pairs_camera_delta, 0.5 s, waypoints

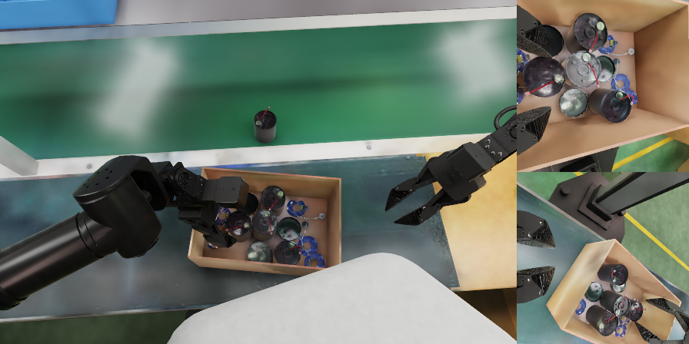R 271 82 686, -53 57 63, -48 -81 33, 23. L -46 117 771, 47 41 78, -17 91 -38, 65. Camera 861, 0 -38 -93

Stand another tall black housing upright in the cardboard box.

R: rotation rx=+0.1 ry=+0.2 rz=+0.5 grip=-1 | L: position x=+0 y=-65 z=-70 rotation rx=+0.3 ry=+0.1 rz=+0.0 grip=-1
